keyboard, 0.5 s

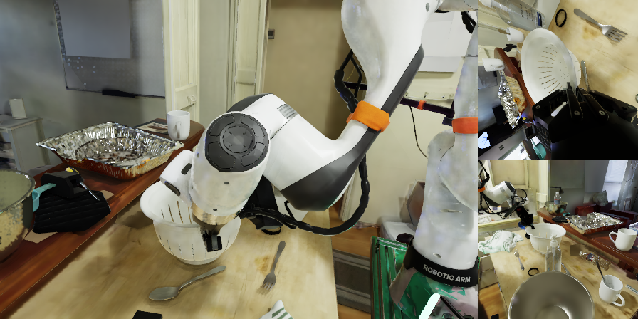R -52 360 510, -16 76 63, 23 65 -72, 11. Camera 517, 2 38 93, 100 -5 0

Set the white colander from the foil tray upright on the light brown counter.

> f9 x11
